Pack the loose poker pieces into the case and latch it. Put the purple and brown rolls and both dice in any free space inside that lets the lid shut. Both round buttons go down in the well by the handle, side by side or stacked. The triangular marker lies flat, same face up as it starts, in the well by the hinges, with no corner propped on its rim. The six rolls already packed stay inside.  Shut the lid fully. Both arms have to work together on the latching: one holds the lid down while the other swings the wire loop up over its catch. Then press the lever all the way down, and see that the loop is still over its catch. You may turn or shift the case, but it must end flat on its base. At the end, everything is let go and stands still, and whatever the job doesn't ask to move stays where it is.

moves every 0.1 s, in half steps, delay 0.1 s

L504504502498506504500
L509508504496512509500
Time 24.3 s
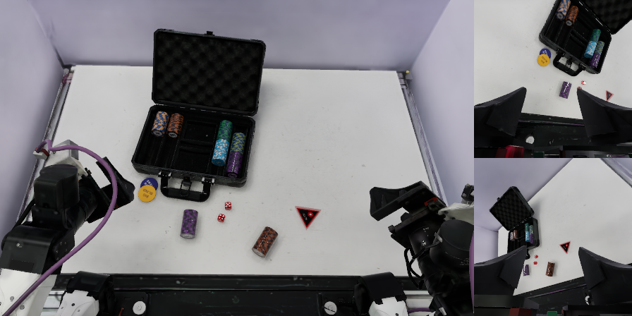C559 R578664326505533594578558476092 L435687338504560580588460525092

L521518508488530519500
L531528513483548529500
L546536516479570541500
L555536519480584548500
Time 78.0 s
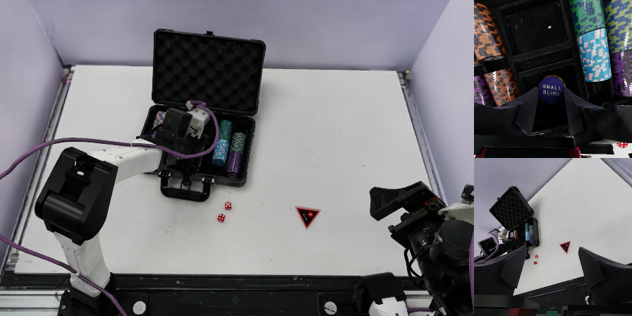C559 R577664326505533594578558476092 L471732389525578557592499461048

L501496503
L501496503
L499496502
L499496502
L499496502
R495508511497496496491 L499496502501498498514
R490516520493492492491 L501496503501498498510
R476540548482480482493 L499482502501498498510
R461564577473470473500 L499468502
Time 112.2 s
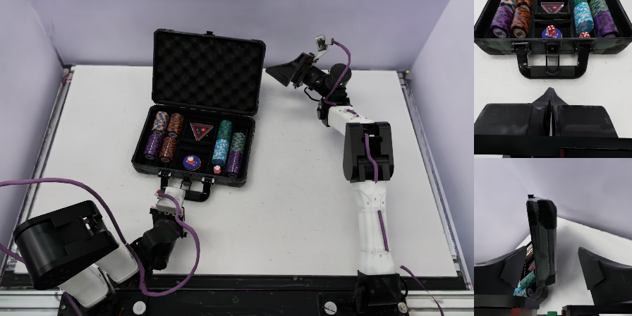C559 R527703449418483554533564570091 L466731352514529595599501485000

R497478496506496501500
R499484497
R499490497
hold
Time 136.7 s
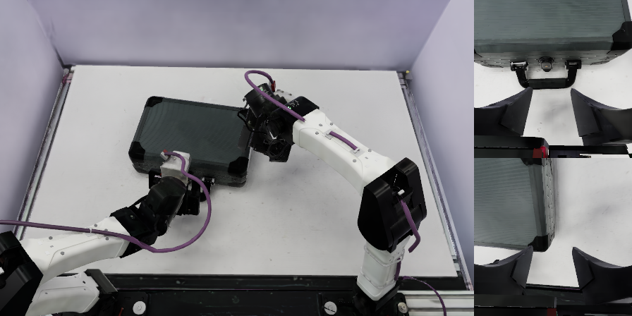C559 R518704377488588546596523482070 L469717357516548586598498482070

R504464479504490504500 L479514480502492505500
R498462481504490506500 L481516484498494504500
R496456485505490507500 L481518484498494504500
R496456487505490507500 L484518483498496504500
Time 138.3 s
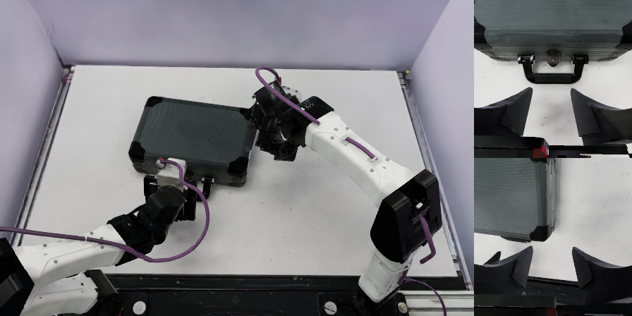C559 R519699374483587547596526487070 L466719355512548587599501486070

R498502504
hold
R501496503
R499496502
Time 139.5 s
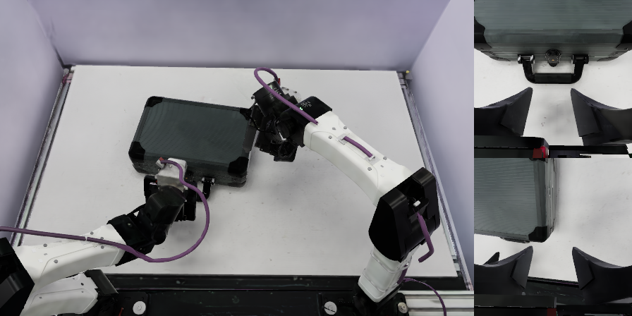C559 R518700374483587546596525487070 L466719355512549587599501486070

hold
hold
hold
hold
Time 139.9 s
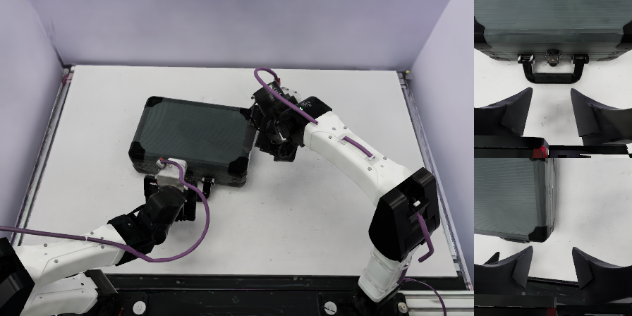C559 R518700374483587546596525487070 L466719355512549587599501486070

done
